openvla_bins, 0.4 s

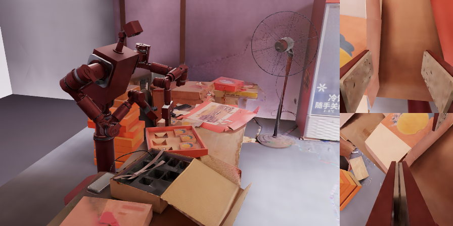R -97 31 2111, 48 52 71, 42 57 -70, 0. L -12 71 2095, 2 91 41, -26 40 -88, 43. Camera 846, 0 -94 -34

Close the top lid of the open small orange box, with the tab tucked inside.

134 129 130 128 128 128 0 141 120 132 126 128 129 152
